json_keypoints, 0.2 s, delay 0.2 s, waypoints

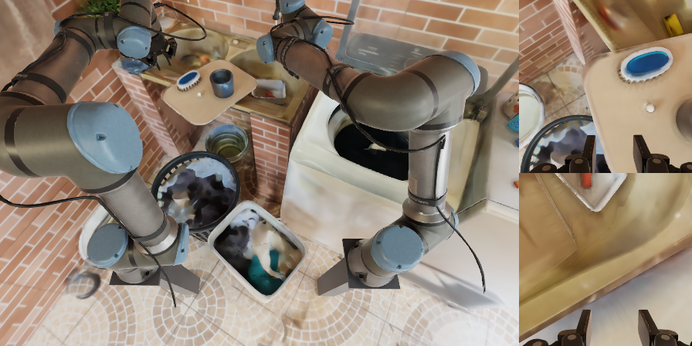R 702 -179 949, 16 -21 -96, 62 -74 26, 43. L 626 332 1051, 28 10 -96, 50 -86 5, 36. Camera -181 -37 1699, 49 2 -87, 2 -100 -2
{"right": {"points": [682.4, -153.8, 1065.2, 682.3, -155.5, 941.2, 721.0, -202.1, 957.7]}, "left": {"points": [593.1, 319.9, 1165.3, 640.3, 307.9, 1052.2, 612.5, 356.1, 1049.2]}}

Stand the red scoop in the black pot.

{"right": {"points": [796.6, -116.3, 918.1, 793.8, -101.1, 795.0, 827.8, -153.1, 803.8]}, "left": {"points": [593.1, 319.8, 1164.4, 640.4, 307.8, 1051.3, 612.6, 355.9, 1048.3]}}
